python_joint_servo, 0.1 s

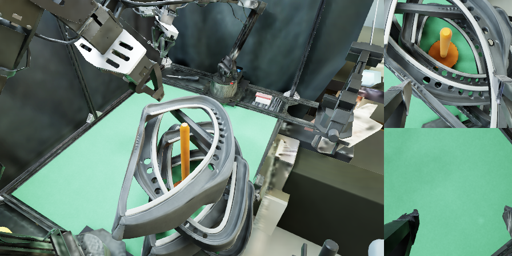R joints -40 -25 13 2 71 -1, 196 -214 305, 30 38 -87, 79 -62 0, 75. L joints -22 -24 -25 2 104 -6, -88 234 482, -19 -54 -82, -96 29 3, 74. Camera -335 523 723, 34 -65 -68, -89 -47 1
right.servo_j([-0.700, -0.432, 0.231, 0.034, 1.247, -0.016])
right.gripper.move(0.075)
left.servo_j([-0.386, -0.414, -0.439, 0.028, 1.809, -0.104])
left.gripper.move(0.074)

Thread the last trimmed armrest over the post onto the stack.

left.servo_j([-0.259, -0.400, -0.538, 0.001, 1.818, -0.028])
left.gripper.move(0.075)
